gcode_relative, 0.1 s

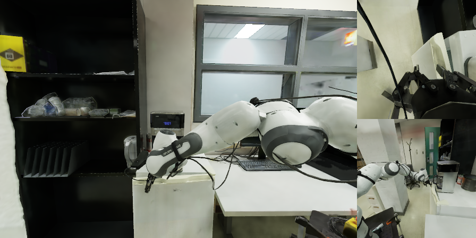R 777 305 -16, 37 9 -93, 65 -74 19, 61. Camera 150 648 443, 75 -65 -14, -66 -76 1

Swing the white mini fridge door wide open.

G91 G1 X-7.5 Y2.4 Z0.1 A-0.2 B0.3 C1.2 S60.0
